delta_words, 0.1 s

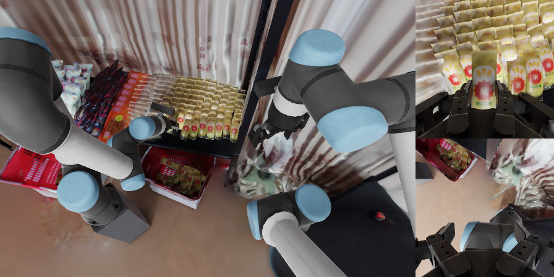R 185 521 294, 1 100 -3, 94 0 33, 85. L -149 857 574, 20 77 61, 93 4 -37, 32. Camera 1397, 2 87 50, 100 -2 0

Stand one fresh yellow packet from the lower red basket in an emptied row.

R right 0 tipaway 0 L left 3 down 36 away 23 tipaway 2 ccw 6 tipright 3 close 1
